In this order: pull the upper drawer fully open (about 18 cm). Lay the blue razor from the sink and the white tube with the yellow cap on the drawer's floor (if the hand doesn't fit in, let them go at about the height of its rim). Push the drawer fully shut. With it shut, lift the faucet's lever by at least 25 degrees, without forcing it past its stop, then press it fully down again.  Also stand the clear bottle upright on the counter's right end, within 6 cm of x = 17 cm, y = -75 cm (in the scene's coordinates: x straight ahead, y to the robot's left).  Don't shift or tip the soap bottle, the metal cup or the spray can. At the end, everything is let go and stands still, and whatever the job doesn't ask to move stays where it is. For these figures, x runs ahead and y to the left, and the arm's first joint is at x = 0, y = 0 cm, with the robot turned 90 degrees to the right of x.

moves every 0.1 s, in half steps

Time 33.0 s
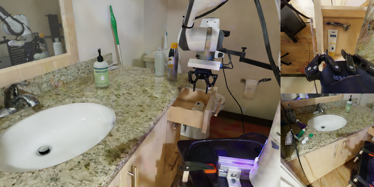C523 R579603477499600500411499546057e566464388

R536438466502500504485
R550460454503500508485
R582490435507500511468
R593498427508500515477
R587514428508500517461
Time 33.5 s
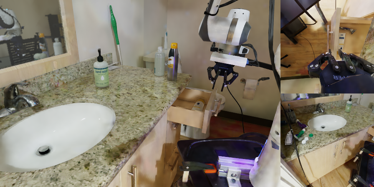C523 R598594462490599505412489546031e579453377

R574522438508498517468
R543548463508498515474
R523568473508500515483
R503588492509500513493
R492596503509500513500
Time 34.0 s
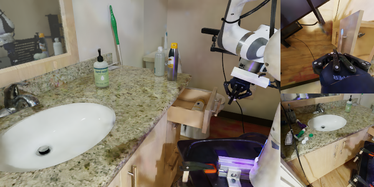C523 R607607453477597510414475544000e586455382

R474572517509500511500
R467546522507500509500
R454512529505500509500
R450504528505500509500
R435504537508500517500
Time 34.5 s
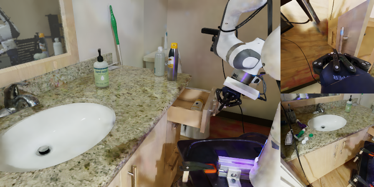C523 R597618458468594516417465543000e586463391

R412504548513500526500
R399504554515500530500
R401504553515500528500
R403504551515500528500
R403504553515500530500
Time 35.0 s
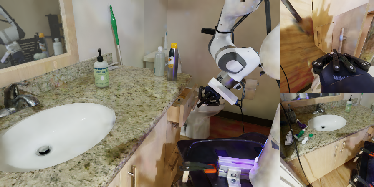C523 R573618470447580527429441537000e586468396

R416502546513500526500
R429502542512500522500
R450498528509500513500
R465494522505500509500
R476492515
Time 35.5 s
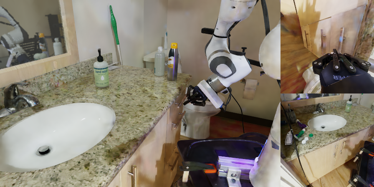C523 R560619477437571532437430533000e585472400

R474490517
R478490515
R485490510
R489490509
R489490509
R489490509
R489490509
R489490509
R489490509
R504484500502496504500
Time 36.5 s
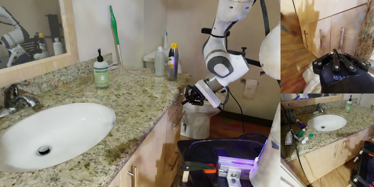C523 R558619478438571532436430533000e585472399

R519480492502494502500
R535470478500490498500
R543472463499490492500
R529456441499486490514
R523440426499482488506
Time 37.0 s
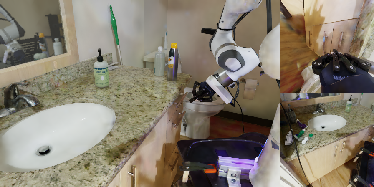C523 R566610469439574527430433525007e586464391

R493420408500478486506
R469414404500476484500
R435420406502474480507
R422428414504474480500
R404440426504474482507
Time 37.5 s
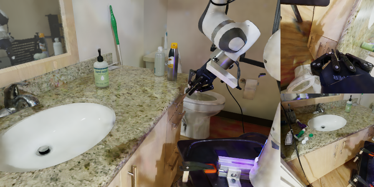C523 R553590447446582516417444504013e583447365

R399446434506474483500
R390452443508474483508
R386456444508476483500
R385462452508476485507
R382464458510478487500
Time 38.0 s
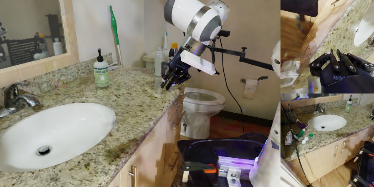C523 R524578432454588511412457479024e580442349

R380468461510478487507
R376470461512478487500
R375472467511478489506
R375476469511478489500
R372478473511476489507
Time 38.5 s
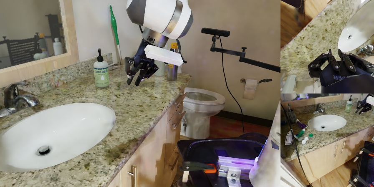C523 R491570422460591512416470455033e575442346

R371476470513476491500
R373476471513478493506
R375476471513478491500
R373476471513478491505
R373476471515478494500
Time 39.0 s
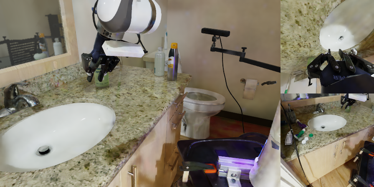C523 R458563413463591516427482434040e565446352

R372476473515476496506
R370478472515476496500
R370476474515476496506
R372476475517476496500
R380478474517478496505
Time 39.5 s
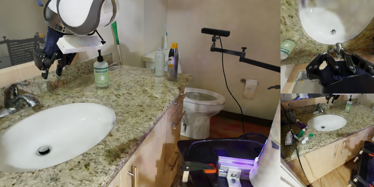C523 R425556404460590519445494416049e551453356

R388480478514480498500
R417486486510486499500
R442492493508490499500
R476498499504496498500
R492500501
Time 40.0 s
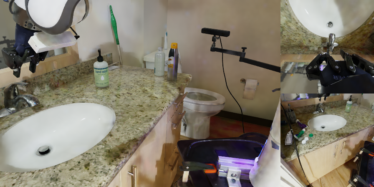C523 R409553401458588521454500411051e542459357

R502504504
hold
hold
hold
hold
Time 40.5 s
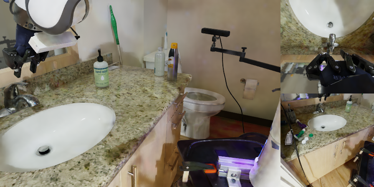C523 R409553401459589521454500411051e541459357

hold
hold
R492518503
R483536508
R475550511
R472550515
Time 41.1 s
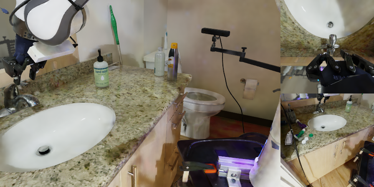C523 R406559402459589521454500411051e537463359

R478540512
R481534510
R489518505502500500460
R496504503502500500460
R500496500500500500460
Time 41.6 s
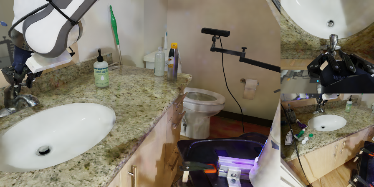C523 R402567404459589522454500411034e533468360

R502498500500500500462
R502500500500500500471
R500500498500500500475
R500500498500500500475
R496496500498500498475
R494490501497500496490
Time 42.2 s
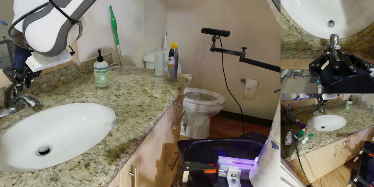C523 R402566405460589521454501411026e532468360

R485480504495500491490
R479472508493500489490
R472466513493500489490
R470468513493498489490
R470474513493498489490
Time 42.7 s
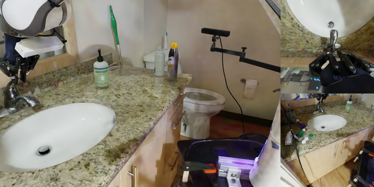C523 R399561406469593517454501411026e530472362

R470476513493500489490
R475482511495500493490
R479486508497500496490
R487494505
R492496501
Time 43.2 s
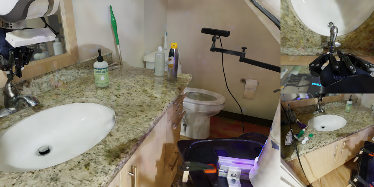C523 R395558408476596514454501411026e525480364

R494498501
R494498499
R494498499
R494498499
R496498500
R496498500
R502502496501498506490
R509508493503498508490
R522518486505500511490
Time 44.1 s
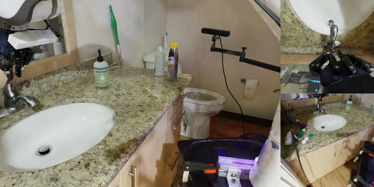C523 R395558408471594516454500411026e527477363

R530526481505500511490
R535532480505500511490
R534536482507500511490
R528534485507502511490
R524534489505502509490
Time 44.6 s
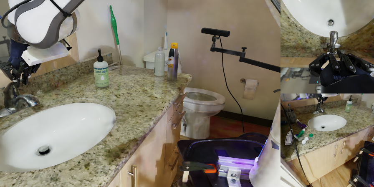C523 R401564405460589521455500411026e532469361

R519528492
R515524494502500500490
R511520495
R510520497
R508514499
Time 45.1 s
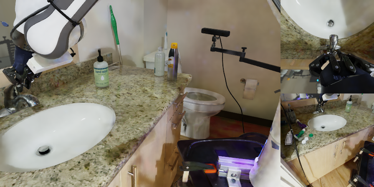C523 R403567404458588522455500411026e533468360

R508514497
R508514497
R508514497
R508514497
R508514497
R508514497
R508514497
R504508498498502498527
R500502500498502498527
R500500500498502498527
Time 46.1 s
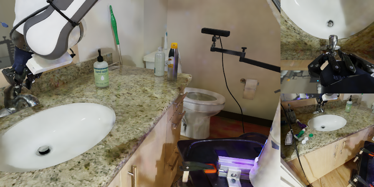C523 R402567403458588521454500411034e533468360

R502496502500500498518
R514482498499500494513
R525468493497500492500
R544442483495500487510
R559434477494500485507
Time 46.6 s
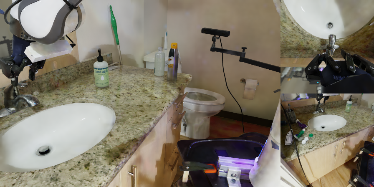C523 R405560402461590520454500411057e536464358

R574440469492500483523
R579450465492500483517
R568470472494500485522
R553480478495500489514
R529494491499500494506
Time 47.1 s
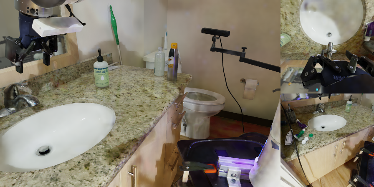C523 R420548394472595514454500411088e548454353

R514500500
R506504503
R505502505
R505500505
R505500505
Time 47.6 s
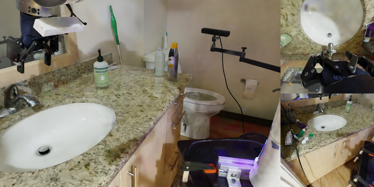C523 R421548394473595514454500411088e548453353

R506500503
hold
hold
hold
hold
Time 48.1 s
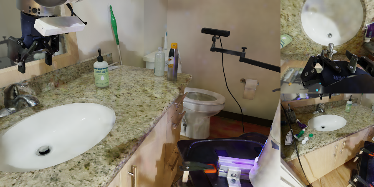C523 R422548394474595515454501411088e549453353

hold
hold
hold
hold
hold
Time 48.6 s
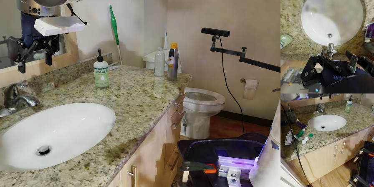C523 R422548394474595515454501411088e549453353

hold
hold
hold
hold
hold
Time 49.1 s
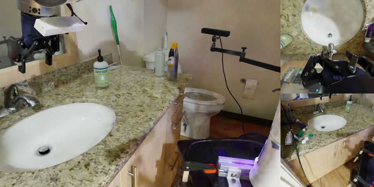C523 R422548394474595515454501411088e549453353

done
